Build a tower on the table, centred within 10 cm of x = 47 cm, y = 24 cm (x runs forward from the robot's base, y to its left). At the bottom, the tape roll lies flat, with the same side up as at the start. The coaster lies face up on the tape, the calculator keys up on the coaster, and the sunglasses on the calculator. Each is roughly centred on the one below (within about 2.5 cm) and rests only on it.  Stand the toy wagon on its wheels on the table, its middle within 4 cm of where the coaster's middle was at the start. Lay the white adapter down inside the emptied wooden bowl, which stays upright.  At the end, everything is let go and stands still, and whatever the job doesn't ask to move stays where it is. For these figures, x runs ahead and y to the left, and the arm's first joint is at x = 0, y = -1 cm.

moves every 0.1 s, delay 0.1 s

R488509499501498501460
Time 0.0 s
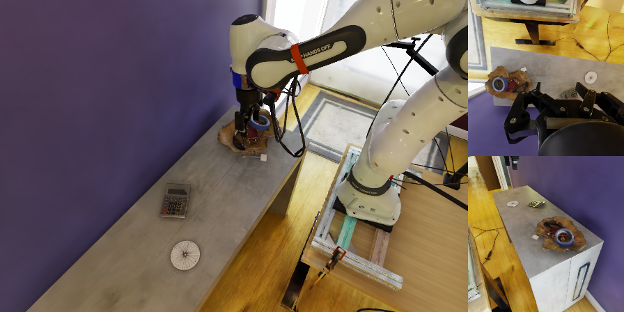C552 R512672418507599487453492412087e614568388

R475519498502497502460
R453535497505494505460
R436549496506492506460
R425557496507490506460
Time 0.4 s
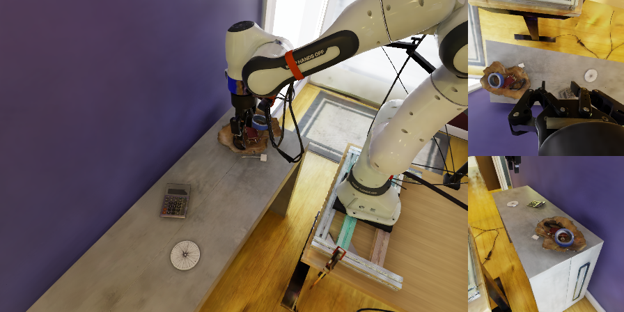C552 R505677417504599489457492410062e608568390

R420561497508490506463
R417561497508491506472
R416561497508491506481
R415560497507491507490
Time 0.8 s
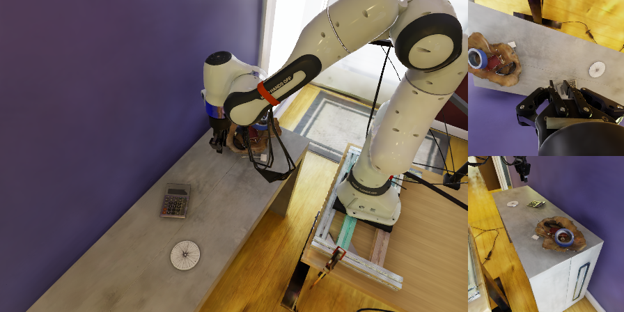C552 R484694416497600498467497406026e589572397

R414560497507491507500
R414560497507491507500
R414560497507491507500
R413560499508492508500
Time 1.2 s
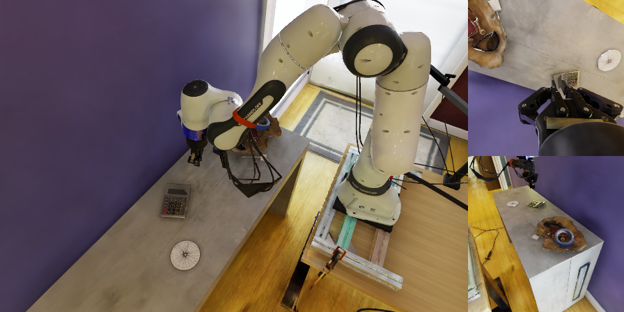C552 R462711413490599504478502403020e567582403

R413561500508492508500
R415560500508492508500
R416558500508492508500
R427549502507493507500
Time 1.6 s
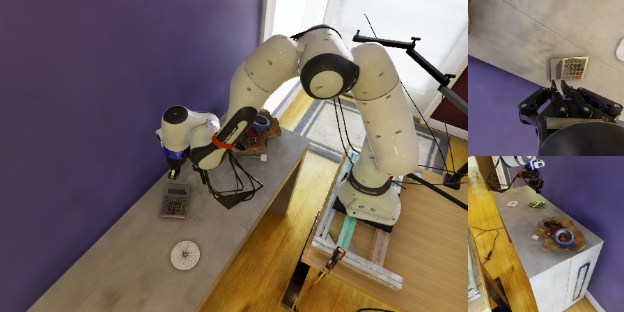C552 R443726411484598509486506401020e550596404

R438540503507494507500
R457525504505497505500
R472512506504498504500
R482503506503499503500
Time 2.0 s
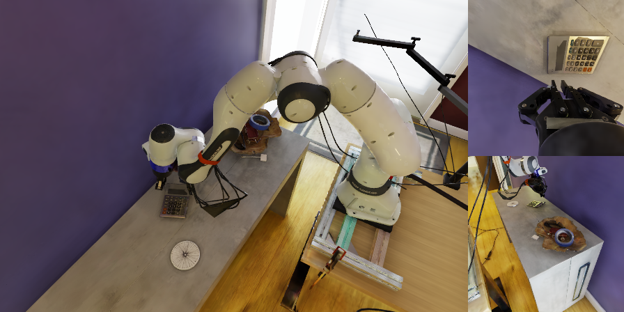C552 R426739410478597512492510401020e539613403

R489498506503500502500
R492497505
R495498504
R497500503
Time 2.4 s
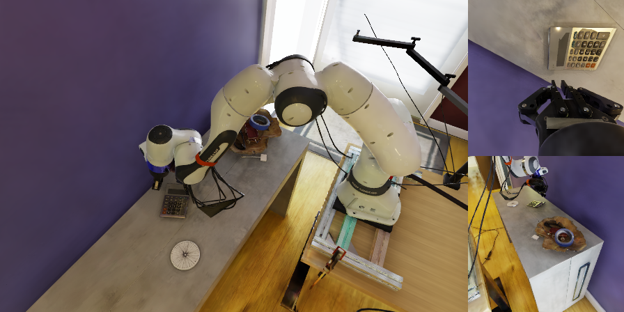C552 R422740411476596513492511401020e537616402

R499502502
R500502501
hold
hold
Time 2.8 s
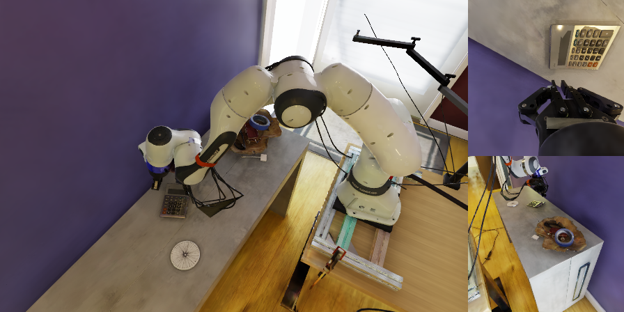C552 R422740411476596514492513401020e537616402

hold
hold
R500514501
R500529502500501501500
R499534502
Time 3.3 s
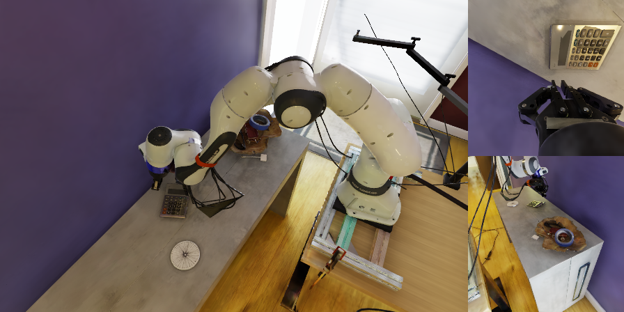C552 R422741412476596515492513401020e537618402

R498535501
R496532500
R498521500499500501500
R500512500498500500500
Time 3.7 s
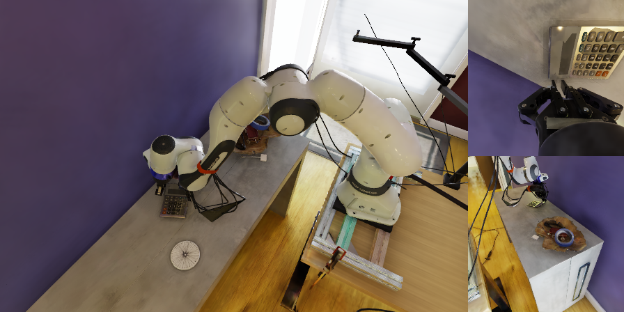C552 R423752412477596515491513401020e534623401

R506505501497503498500
R512500502495506496500
R519500504492513495500
R526500505489519493500
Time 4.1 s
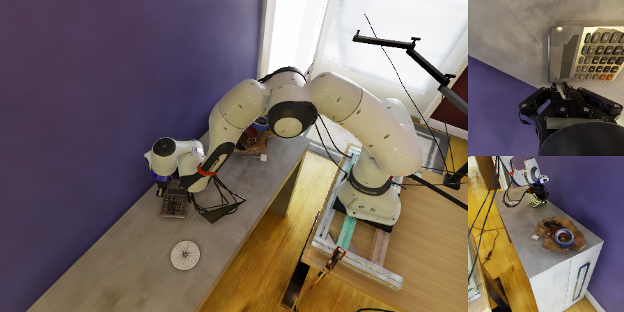C552 R424754412477596515489513401020e534625402

R532499503488523492500
R536499501488524490500
R540499498488525489500
R543499495488525488500
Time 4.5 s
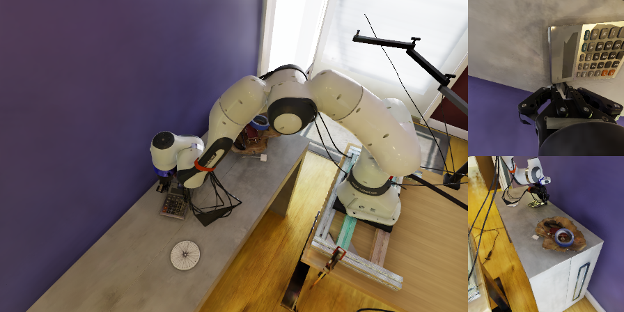C552 R428755416484598511467505406020e534624404

R546499493488525488500
R547498491488525488500
R548498488490526491500
R549498486492526493500
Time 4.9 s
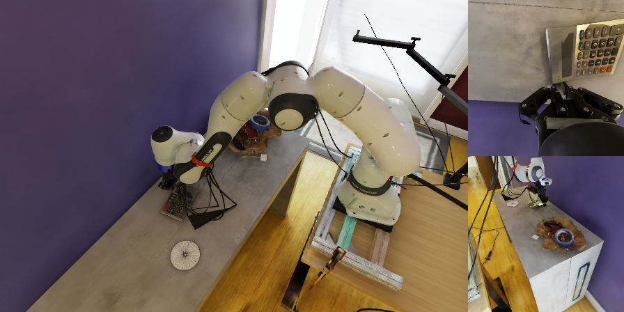C552 R434755417493600506448502415020e535623405

R550498483493527494500
R551497482495527495500
R550497481496528496500
R549497479497528497500
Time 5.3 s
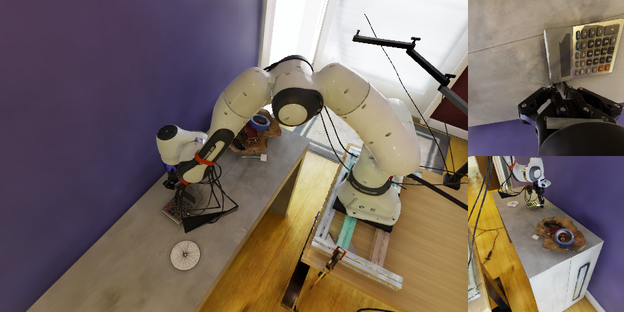C552 R443755415498600502425500434020e537617404

R547497477497528498500
R546497476497528499500
R544497475497528499500
R543497475497528499500
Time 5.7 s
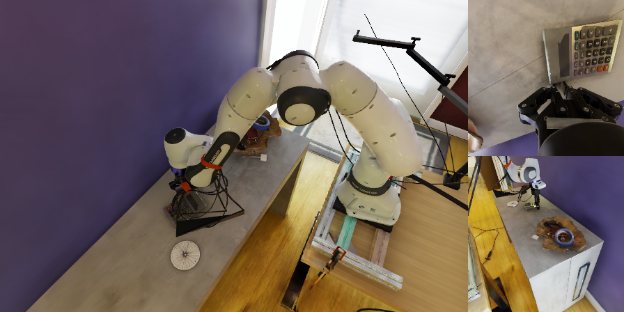C552 R450755411499600502411500455020e539613401

R541497473498528499500
R539497472498527499500
R537497470498527499500
R536497469497528499500
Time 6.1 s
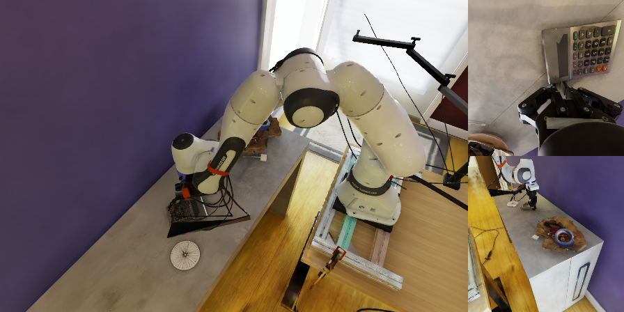C552 R458755405499600502401500484020e541608395

R532497470497526499500
R529497473498524499500
R525497477498520500500
R522497483498514500500
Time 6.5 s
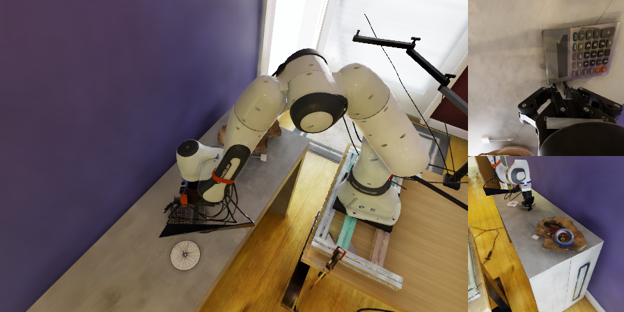C552 R463755397500600502400500509020e542606389

R520497485498512500500
R518497487497511499500
R517497486497511499500
R517497485497511499500
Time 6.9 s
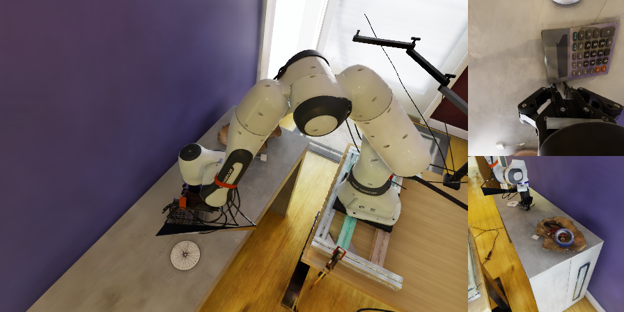C552 R465755395500600502402499519020e543605386

R517497484498510499500
R517497484498509499500
R517497487498507499500
R516497490497505499500
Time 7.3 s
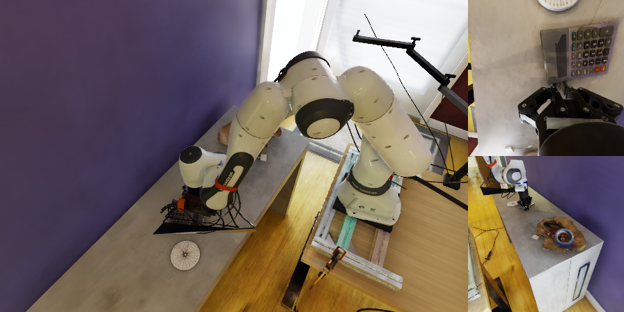C552 R465755392500600502404499528020e543605384

R515497493497503499500
R514497494497502499500
R514497494497502499500
R514497494497502499500
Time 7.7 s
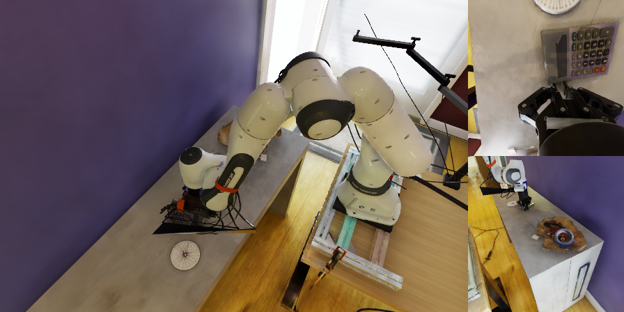C552 R466755391500600502405499531020e544604383

R513497494
R510497495
R505497496
R501497498
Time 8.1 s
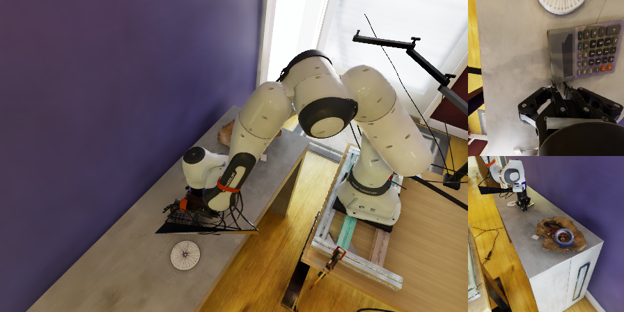C552 R469755390501600501406501533020e544603383

R497497500
R496498501
R496499502
R497501502
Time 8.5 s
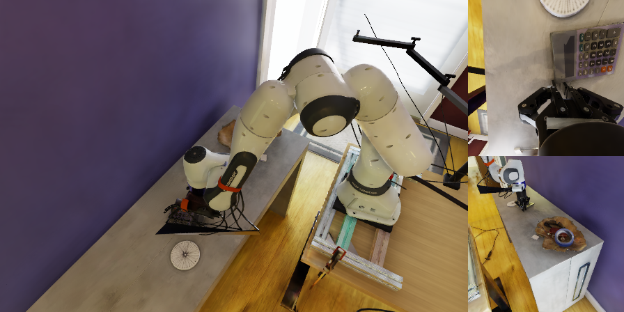C552 R470754389501600500405501532020e545602383

R498501502
R498501501
R498501500
R498501499
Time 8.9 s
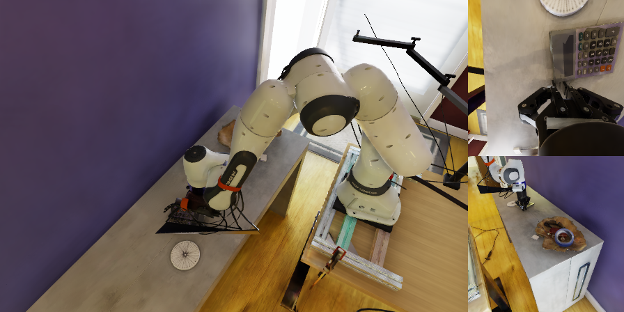C552 R470754390501600500405501532020e545602384

R498501499
R498501500
R498501500
R498501500
R498501500
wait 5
R501498503501500500525
R502494505501500500525
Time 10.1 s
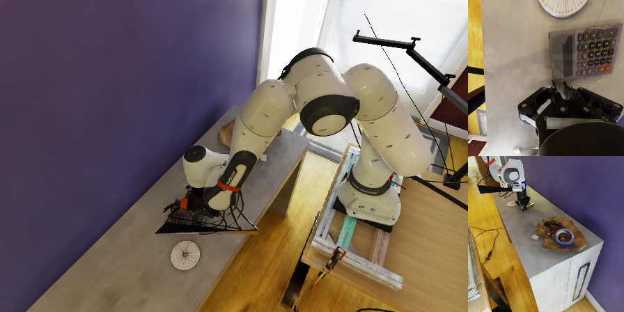C552 R469754389500600500405501532021e545602384

R503473508501500500523
R504451510501500500514
R515443528501494500505
R531442545501488499500
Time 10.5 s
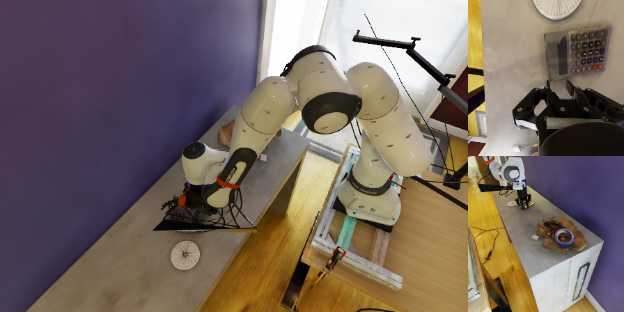C552 R467751390499600500406499533046e546601384

R549454564501483499500
R560466577500479499500
R565474582500477499500
R563477580501476500500
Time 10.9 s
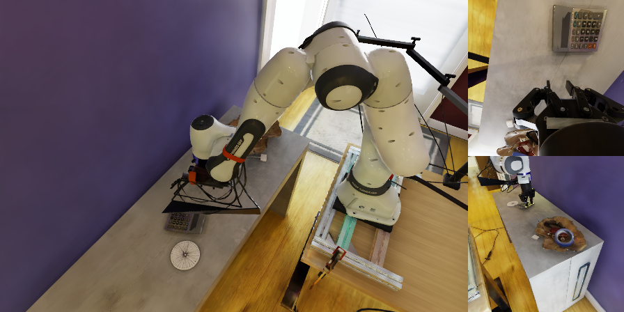C552 R474738410498600499401498517045e556590393

R560478576501476502500
R557478571500475503500
R555479570500475503500
R554479570500475503500
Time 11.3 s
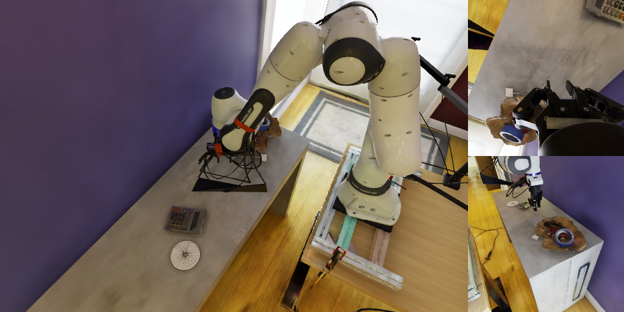C552 R490733437497600498400497493045e564584404

R552479571500476503500
R551479569500476503500
R550480568499476502500
R550480566498476502500
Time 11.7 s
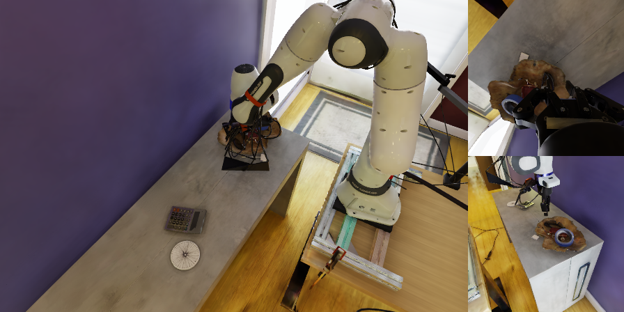C552 R504729463494600499405494469045e572581414

R546481563497477501500
R542481563497477501500
R532483551497481501500
R524487540497484501500
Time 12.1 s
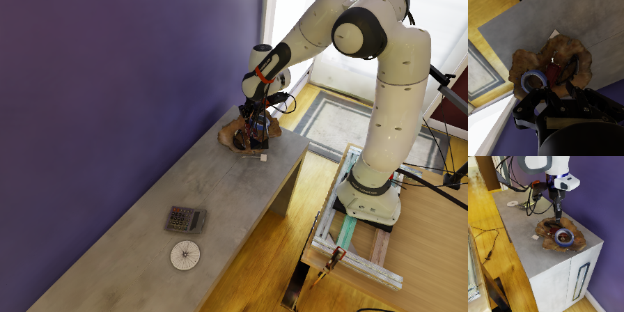C552 R519724486493600497415493448045e578580421

R512492521498490501500
R504497507498494500500
R499501497498497499500
R498502494497498499500
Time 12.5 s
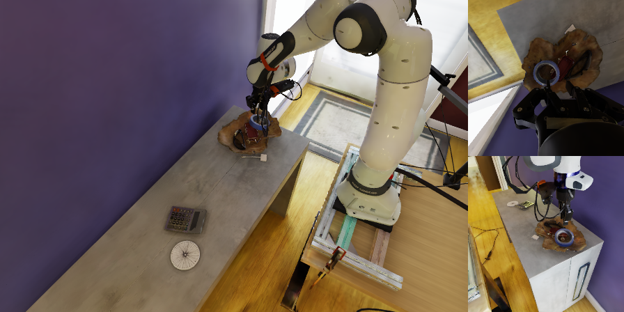C552 R524721495492600497420492440045e581580423

R499502495
R500501496
R500500498
hold
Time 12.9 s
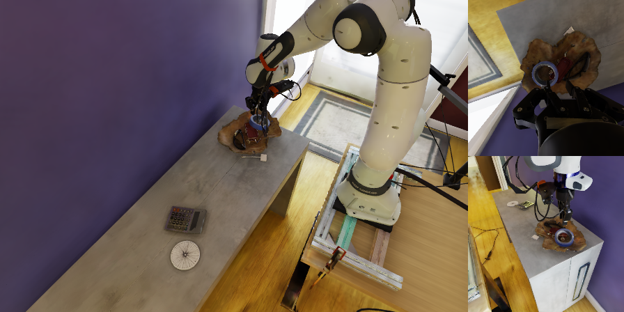C552 R523722493492600495421491439045e580581424

hold
hold
hold
hold
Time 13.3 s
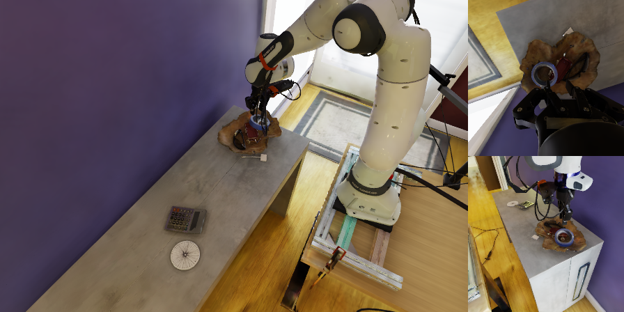C552 R523722493493600494421491439045e580581424

R498515498500504500500
R495527496500507500500
R493535496501509500500
R491535498502509500500
R491531500503507500500
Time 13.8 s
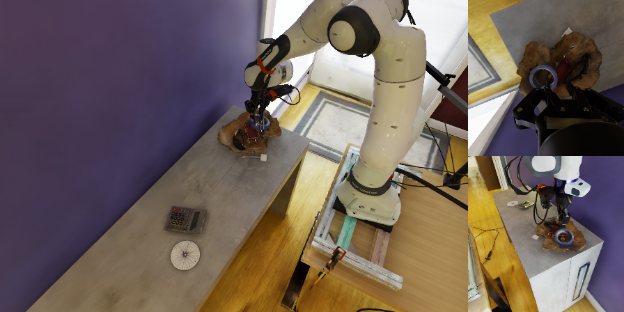C552 R523728491493599492419489443045e578583426

R492525502503505501500
R492519503503504501500
R493515503503503501500
R494512503503503501500
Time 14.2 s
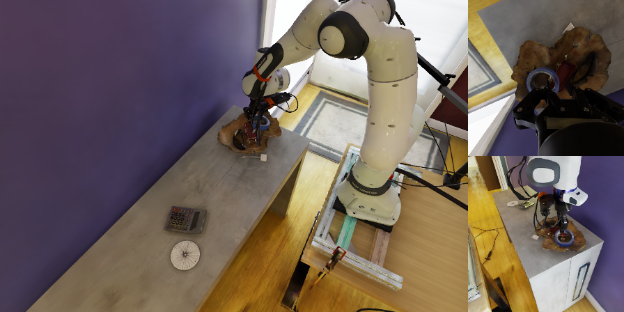C552 R522735490493599492417490445045e574586428

R494511503503502502500
R494511503502502502500
R494511502502502502500
R495510503502502501500
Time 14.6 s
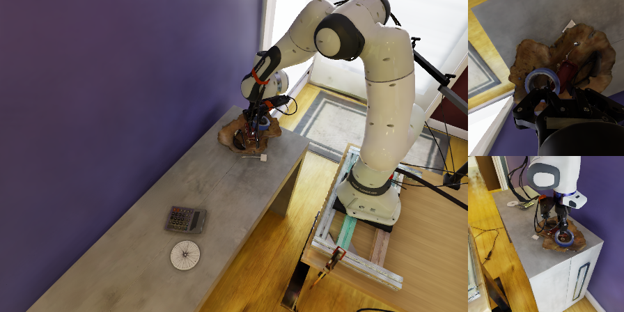C552 R521738490493599492417490446045e572589430

R496507504503501501500
R496504504503501502500
R496502504503501502500
R496501503503501502500
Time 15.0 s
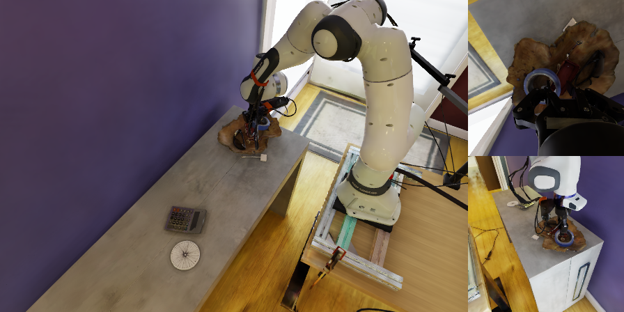C552 R521740490493600492416490446045e571590431

R497500503503501502500
R498501502
hold
R502500499
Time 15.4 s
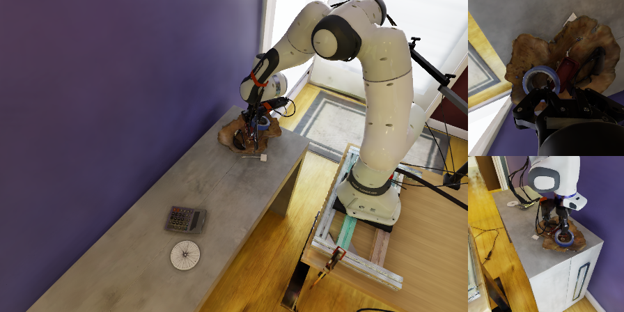C552 R520740491492600495417490446045e571590431

R502500498
R502499497
R502499497
R501498498
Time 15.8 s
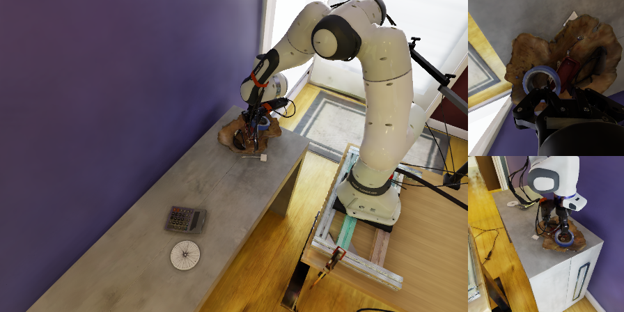C552 R520741491491600495416490446045e571590432

R501498499
R501497499
R501497499
R501497499500500500460
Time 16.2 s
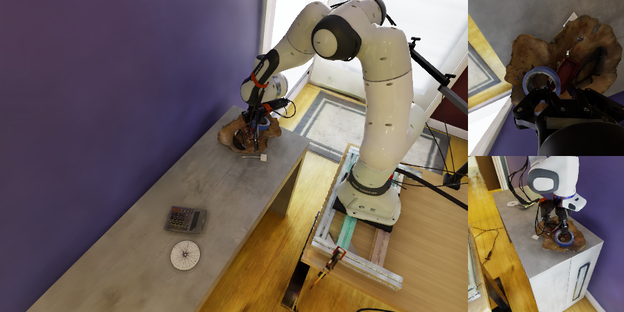C552 R520741491492600495416490447045e571590432

R501497499500500500460
R501498499500500500460
R501498499500500500467
R500499500500500500477
